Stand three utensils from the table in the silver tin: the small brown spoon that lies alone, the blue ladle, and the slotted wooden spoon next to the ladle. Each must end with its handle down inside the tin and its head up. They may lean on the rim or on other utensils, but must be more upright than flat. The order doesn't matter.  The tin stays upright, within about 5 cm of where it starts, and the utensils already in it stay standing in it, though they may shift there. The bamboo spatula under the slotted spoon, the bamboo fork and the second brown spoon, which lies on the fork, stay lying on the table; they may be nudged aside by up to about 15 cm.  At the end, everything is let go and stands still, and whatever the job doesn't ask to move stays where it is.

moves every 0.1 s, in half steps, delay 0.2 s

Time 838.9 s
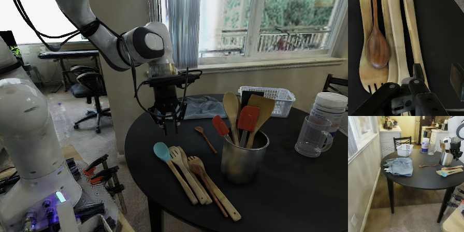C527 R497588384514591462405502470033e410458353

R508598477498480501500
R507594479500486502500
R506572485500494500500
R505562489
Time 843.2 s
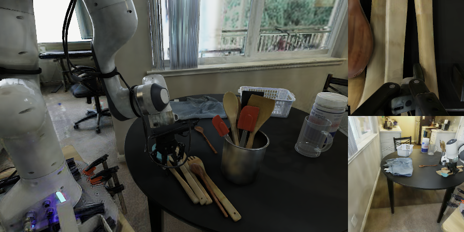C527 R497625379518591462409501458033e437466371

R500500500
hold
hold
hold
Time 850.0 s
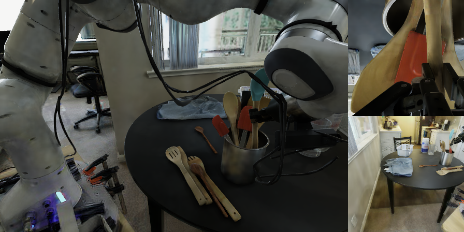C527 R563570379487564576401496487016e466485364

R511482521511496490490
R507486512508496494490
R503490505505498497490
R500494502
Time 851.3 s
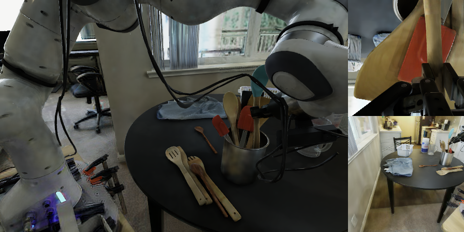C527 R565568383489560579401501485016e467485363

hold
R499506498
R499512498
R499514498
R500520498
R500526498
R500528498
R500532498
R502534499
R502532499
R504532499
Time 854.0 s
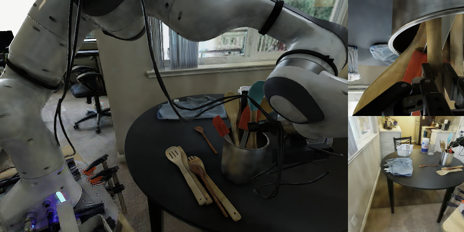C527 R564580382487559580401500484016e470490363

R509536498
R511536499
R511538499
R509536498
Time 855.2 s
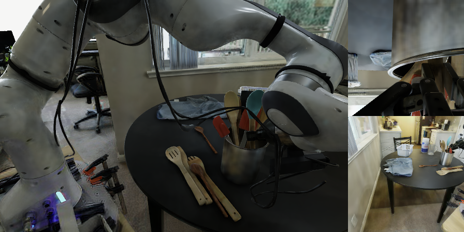C527 R565587382488559580401500485016e473493363

R506512500
R505508497
R503504497
R503502497
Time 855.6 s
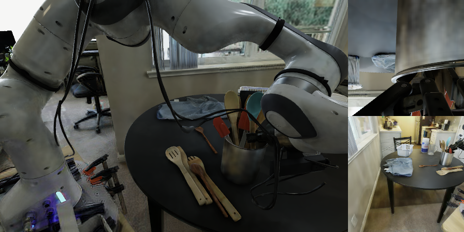C527 R565589382488560579401501485016e473493363

R503502497
R503502497
R503502497
R503502497
R503502497
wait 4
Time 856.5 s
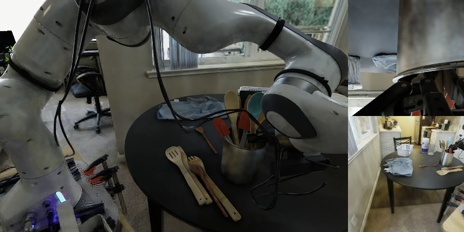C527 R566589382489560579401501485016e473494363

hold
R500500500498500500519
R500498500498500500519
R496478476498500500519
R485452459500498502510
R465438444
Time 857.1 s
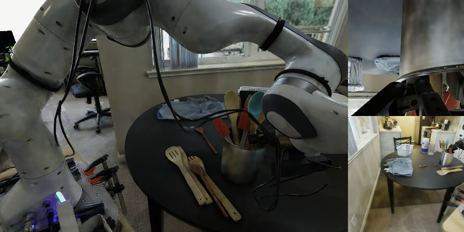C527 R567589381490561579401502486034e473493362

R444428434499496504500
R425422436499496504500
R427434461501496504500
R409440475495496505500
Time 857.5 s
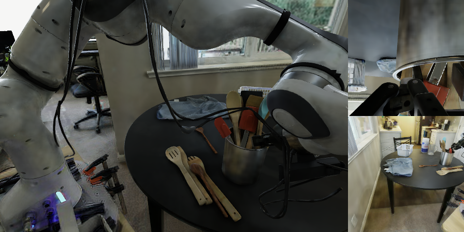C527 R567585372492563577401504486036e472491361

R393448482488496505500
R380452478483496504500
R395458490485498502500
R390460495480498499500
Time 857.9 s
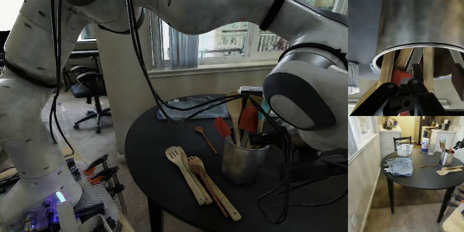C527 R559580364491568573401503485036e466485359

R382466495472498497500
R388470501473498500500
R380468511469498499500
R373470514464500497500
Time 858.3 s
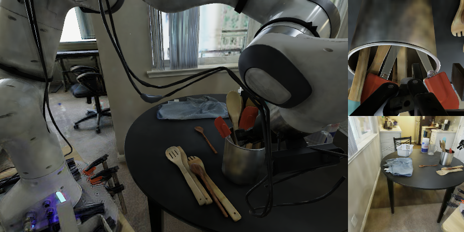C527 R548576358492580560402503482036e453473360

R393474516473502500500
R387474530474502498500
R384478529470502497500
R382484534462502495500
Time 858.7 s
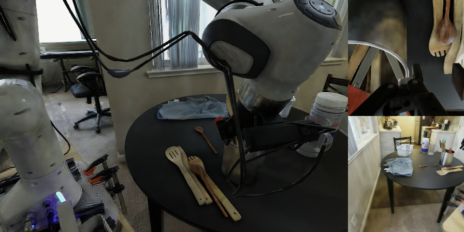C527 R538574357494590543402503480036e436464357

R384482551459502492500
R395484566459502490500
R405488573457502489500
R421496577455504489500
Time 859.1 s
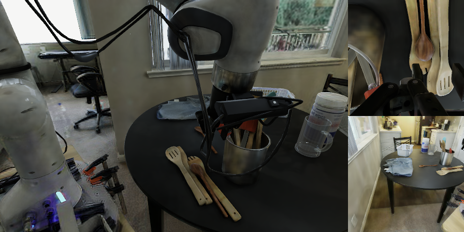C527 R528573359496598521402501478036e421459349

R436504575451504488500
R452512575450504487500
R467518574449506489500
R477516550463506493500
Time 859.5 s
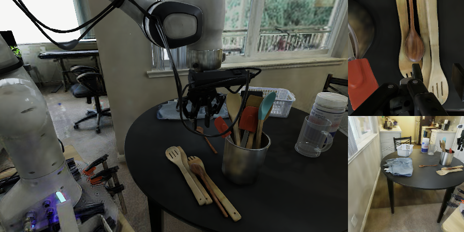C527 R518571375503600494403501475036e412458347

R488522549463508493500
R500520548460508494500
R504516549460508494500
R510520558458508494500
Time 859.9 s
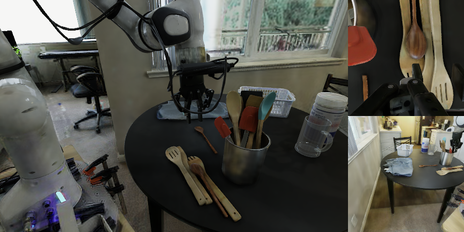C527 R517574386509597477404503473036e415458354

R517522562456508493500
R523524564455508491500
R529526565457510491500
R533528564459510490500
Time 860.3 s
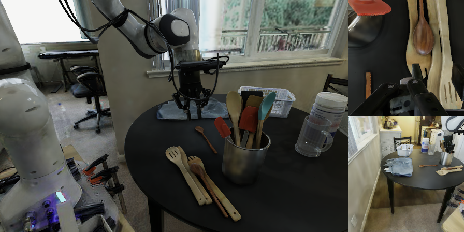C527 R518578398512591462404501472036e423461365

R536528563459510490500
R531518543468510490500
R532520543469508490500
R534522544474508489500
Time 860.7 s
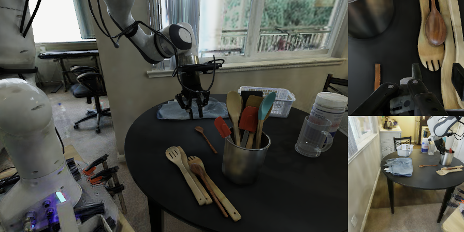C527 R522584409514585450404499472036e432466377

R535524550474508489500
R528516538476508490500
R529524540478510490500
R531528543482510489500
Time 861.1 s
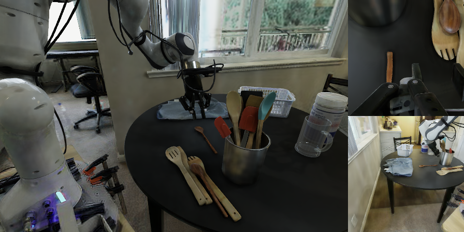C527 R526590420516580442404498471036e440474389

R533534548482508489500
R526524535484508492500
R525532533485510492500
R525540533488510491500
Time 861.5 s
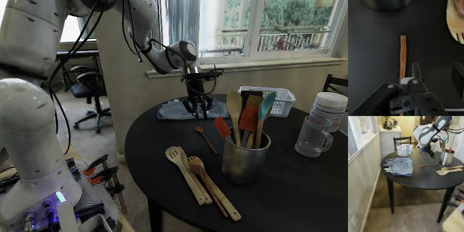C527 R530598428517578439404498471036e445483397

R522546534490510491500
R516538527489510493500
R510536519491510494500
R506530510491510494500
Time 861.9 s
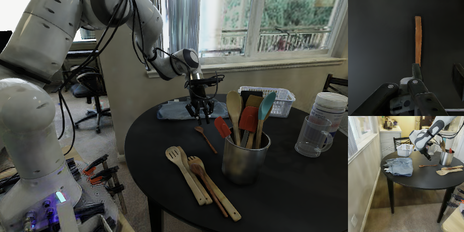C527 R534607435518577438404498471036e449492403

R501526502491512494500
R498520500493512494500
R497514497493512494500
R495508497493510494500
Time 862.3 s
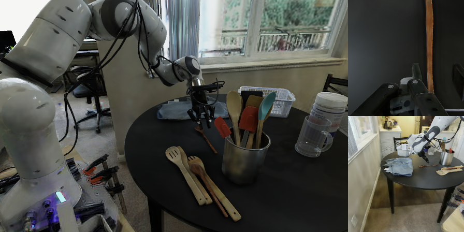C527 R536614437518576438404498471036e452499407

R495504497493510494500
R493502496495510495500
R493500494495510495500
R493500494495510495500
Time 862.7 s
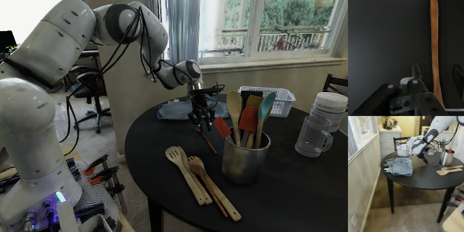C527 R537618438518576437404498471036e453502408

R493498494496510493500
R492494492496510493500
R492490492496510493500
R492486492495510495500
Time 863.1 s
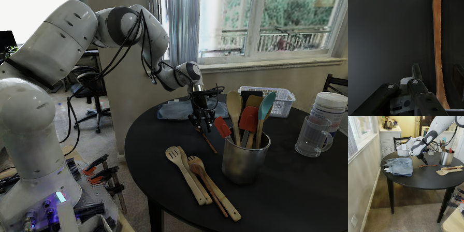C527 R537620439518576437404498471036e454504409

R492484492495510495500
R492484490495510495500
R490484489495508495500
R492488492495506497500
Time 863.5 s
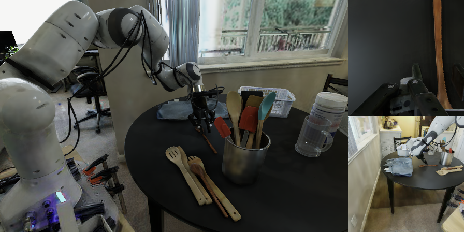C527 R537620439517575437404499472036e454504409

R493490494
R497492495
R501494496
R503496497
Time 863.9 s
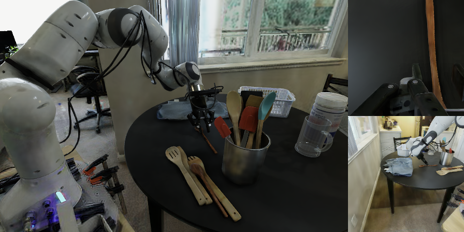C527 R535618438517574435403500475036e453504409

hold
hold
hold
hold
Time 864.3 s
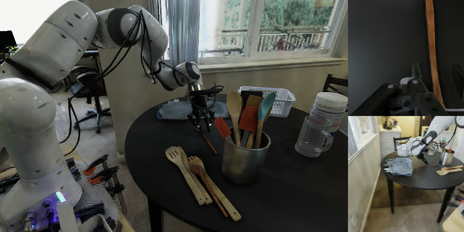C527 R536618438517573434403500475036e453504410

hold
R496504501
R491508502503498503500
R491512502
R492516500
R494522500
R494524500
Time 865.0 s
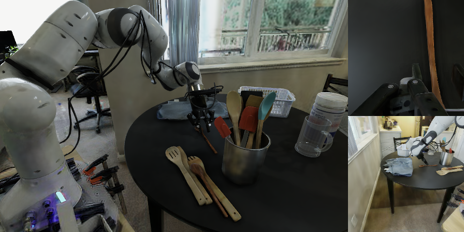C527 R535618438516574435403500476036e453504410

R496530501
R497534503
R499534504
R501532504
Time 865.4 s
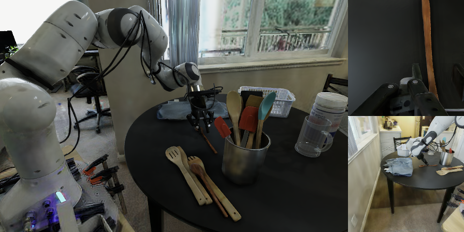C527 R534619437516574434403499476036e453504410

R503530505
R502526507
R502522507
R504520507
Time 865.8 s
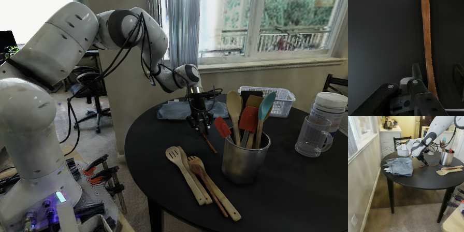C527 R534621437516573434403498475036e453505410

R504518507
R503516505
R502512500
R502508500
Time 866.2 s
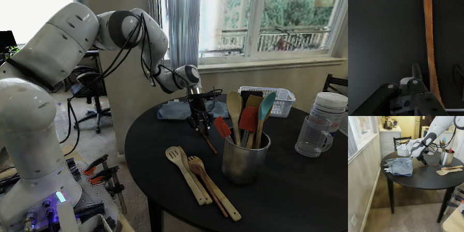C527 R534623438516574435403499474036e454506410

R500502498
hold
hold
R500502498500500500464
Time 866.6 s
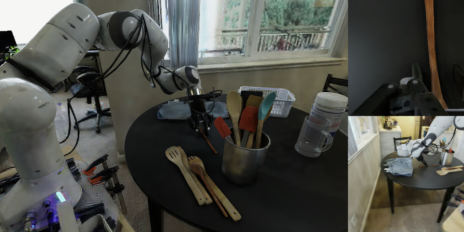C527 R534624438517574435403499475036e454506410

R500502498500500500464
R500502498500500500468
R499502498500500500478
R496502499500500500488
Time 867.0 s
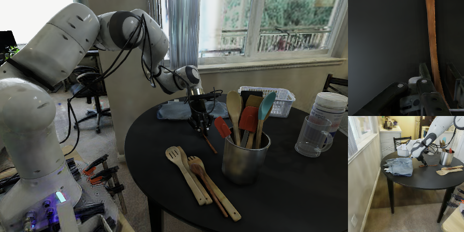C527 R535623438516575436403500475011e454506410

R496502499500500500489
R496502499500500500489
R496502499500500500489
R496502499
R496502499
R496502499
R496502499
R496502499
R496502499
R496502499
R496502499
R496502499
R496502499
R496502499
R496502499
R494482499
R495462497
R484428488
R477394478502500500490
R458368454510498502490
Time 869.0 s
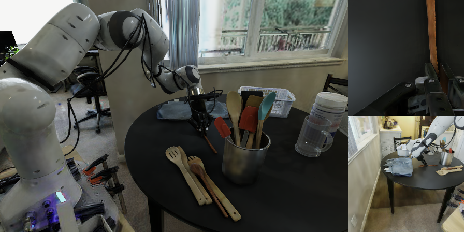C527 R535622438517575436403500475010e453503409

R440354434517498506490
R445386439515498506490
R437394420525496508490
R430402408532494510490
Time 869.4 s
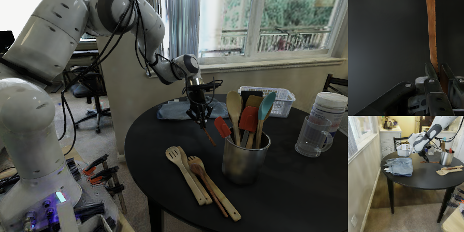C527 R532606434516579441403502476010e449490401

R426402391542492513490
R426394376548492514490
R437414404536494511490
R442414401539494510490
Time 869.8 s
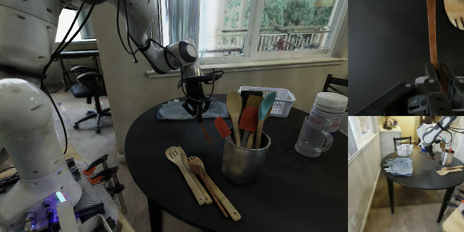C527 R526595422513589456403502476010e440473385

R446418402543492511490
R457414390551492511490
R468404374553492511490
R480398373555492510490
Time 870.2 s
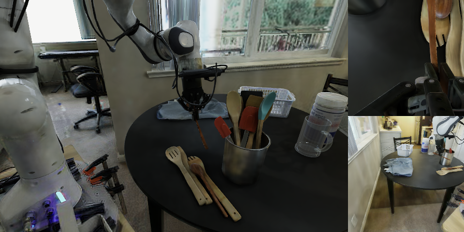C527 R520584408508596474403502476010e427462367

R490396382558492508490
R503398396558492506490
R516402405558492506490
R525404416555490510490
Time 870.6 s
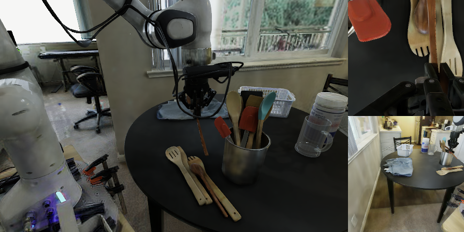C527 R520571387504600502403504477010e414458353

R537406425555490510490
R557404436555490510490
R572406444555490510490
R586414452553490511490
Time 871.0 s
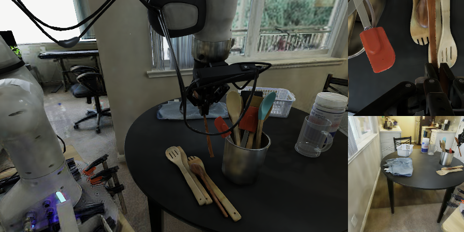C527 R523560375500597526402506479010e411458346

R598424454551490511490
R606438463549488510490
R611448468548488508490
R589466481534488504490
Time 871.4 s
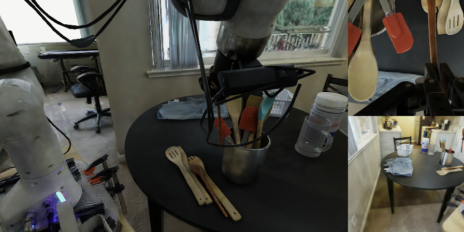C527 R532548366496584554402506483010e420459347

R589472489528486503490
R589470500530486503490
R589466508529486501490
R586472511523488500490
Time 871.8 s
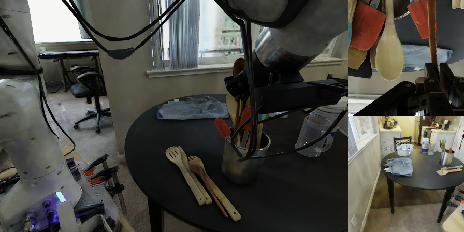C527 R545543363492570571401504485010e441466353

R575482523515486498490
R564486533509486496490
R552492538505486495490
R544496540503488497490
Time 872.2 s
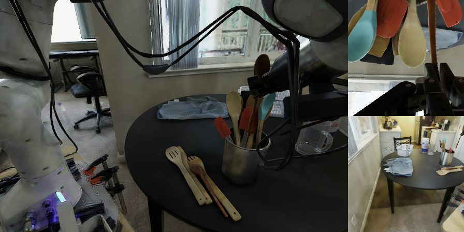C527 R554542363491564577401504485010e453472353

R532504535503490497490
R526510529504492499490
R519520521505492497490
R516526516503492497490
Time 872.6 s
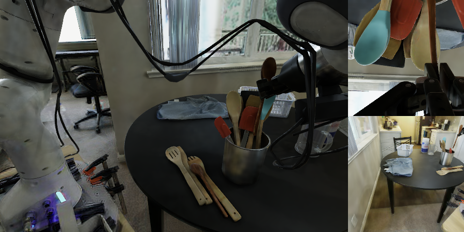C527 R560546368489563577402505483010e459477355

R513534514503492495490
R514540510502492492490
R516554512500494490490
R514558512499494489490
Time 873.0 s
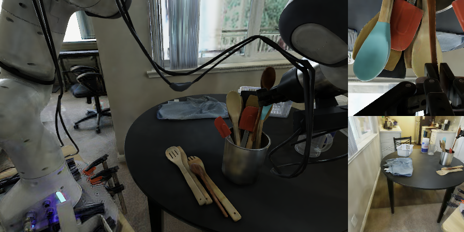C527 R561553368488563577402502483010e462479355

R511556515497494489490
R506534516499492489490
R504524517497492489490
R503518519494492490490
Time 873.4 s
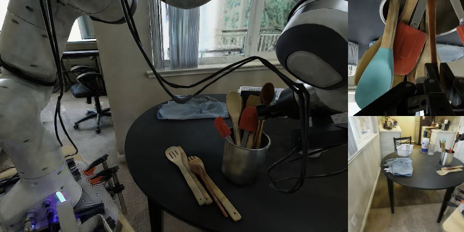C527 R562563368489565575401502483010e464481356

R501518521492492490490
R499518520492490490490
R497516520492490490490
R496514516492490492490
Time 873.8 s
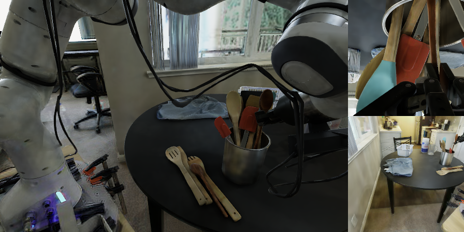C527 R563567369490567574401503484010e464482357

R495514513492490492490
R495512513492490492490
R495510511494490492490
R493504511494488492490
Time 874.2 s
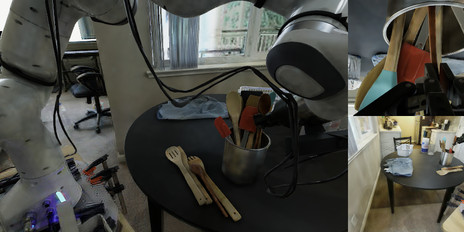C527 R563571370491569571401503485010e464482358

R494498509496488491490
R496494509496488491490
R496492509498490491490
R496492509498490493490
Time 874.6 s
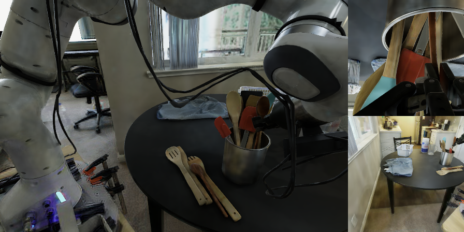C527 R563572370491570570401503484010e464482359

R495490511498490493490
R496490509498490493490
R497490505499494496490
R498490501
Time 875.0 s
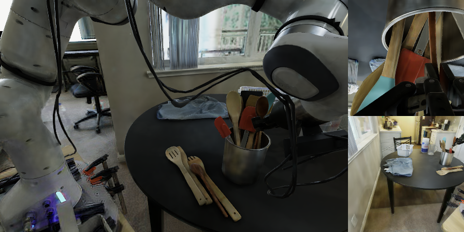C527 R563572371490571570402505482010e464482359

R499492498
R499496496
hold
hold
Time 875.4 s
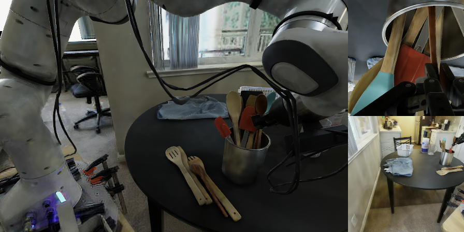C527 R563571371490572569402506480010e463481360

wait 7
R499506504500500500490
R499512504
R499514504498500500490
R501518504
R503520505494500499490
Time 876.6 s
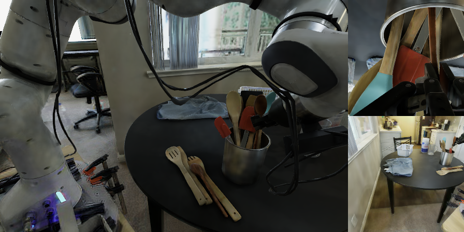C527 R562572371490571569402506480010e463481360

R505522503493500496490
R508526502493500496490
R507526504493500496490
R508526502493502496490
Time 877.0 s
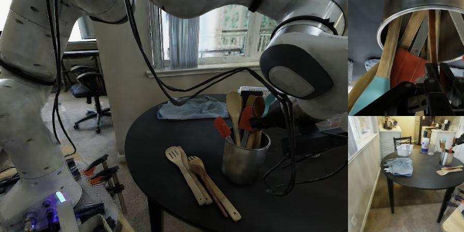C527 R562574372489572569402505479010e463481361

R508528502493502496490
R508528502493502496490
R508526502492500498490
R508526500492500498490
